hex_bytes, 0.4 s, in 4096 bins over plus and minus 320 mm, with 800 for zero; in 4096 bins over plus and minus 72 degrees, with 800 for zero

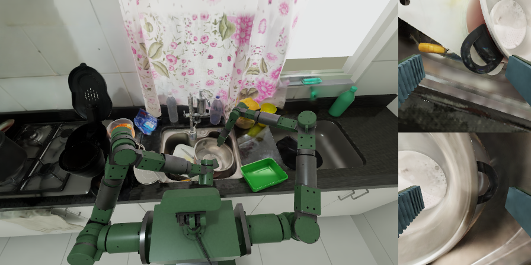R 132 944 695, -15 98 14, 51 -5 86, 86. L -15 895 444, -12 94 33, 93 -1 36, 86. Camera 1122, -2 78 63, 100 2 0

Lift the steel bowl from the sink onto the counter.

80B81885F7F280780E7EC80880A8387F67FC7F4A2B
